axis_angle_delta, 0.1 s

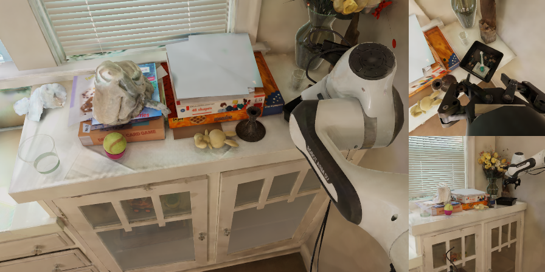R 621 -548 157, 38 -37 -85, -75 -66 -4, 88. Camera 236 -7 757, 57 -26 -78, -42 -91 0

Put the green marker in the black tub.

position: 0.2 0.1 0.3; rotation: 0.25 -0.88 0.41 0.8; gripper: 8.8
